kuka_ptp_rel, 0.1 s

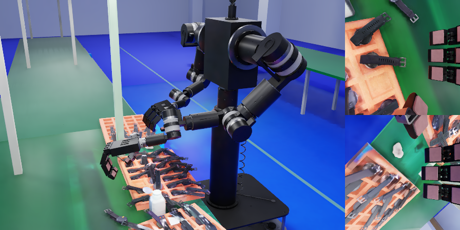R joints 90 -70 -120 -88 -4 -15 -10, 362 -198 133, 23 71 -67, 97 -23 9, 41, tips -25 92 160, -27 131 159, -37 154 137, -34 174 112. L joints 51 104 84 48 139 17 63, 658 191 135, 13 -83 -54, -82 -39 41, 55, tips -23 -97 159, -25 -153 167, -30 -176 144, -30 -194 115. Camera 940 1680 945, -32 -88 -34, -94 34 0

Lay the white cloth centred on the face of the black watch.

R: PTP_REL {A1 0.21, A2 0.28, A3 -0.09, A4 -0.59, A5 0.15, A6 0.49, A7 0.16}
R: GRIP(40.1)
L: PTP_REL {A1 0.43, A2 -0.08, A3 0.92, A4 0.54, A5 -0.41, A6 -0.38, A7 -1.00}
L: GRIP(54.7)
